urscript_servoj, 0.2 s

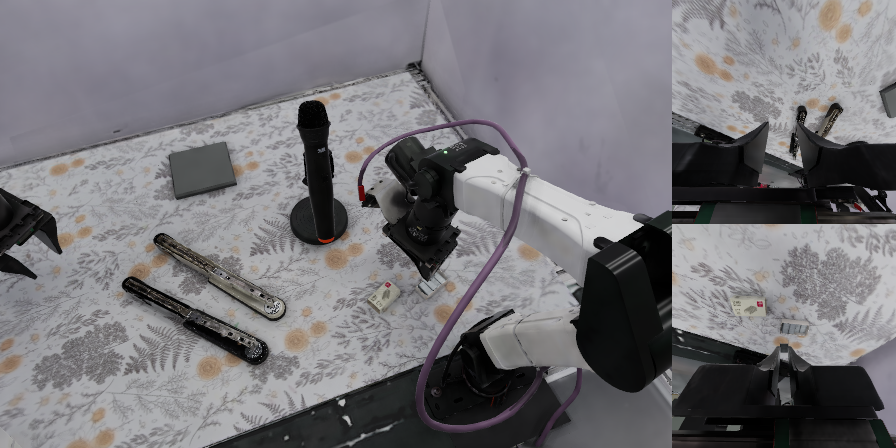R joints 10 69 48 -61 -3 -18, 174 -279 79, 13 6 -99, 46 -89 1, 12. L joints -1 111 104 -77 -7 -45, 367 295 141, 11 11 -99, 71 -71 0, 46. Camera -124 -19 729, 55 -19 -82, -34 -94 -1
servoj([0.1730, 1.2088, 0.8294, -1.0567, -0.0479, -0.3079]) # right
rq_move(223) # right
servoj([-0.0157, 1.9406, 1.8212, -1.3441, -0.1152, -0.7884]) # left
rq_move(125) # left

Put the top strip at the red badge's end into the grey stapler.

servoj([0.3748, 1.0482, 0.7633, -1.0386, -0.0708, -0.1596]) # right
rq_move(235) # right
rq_move(124) # left
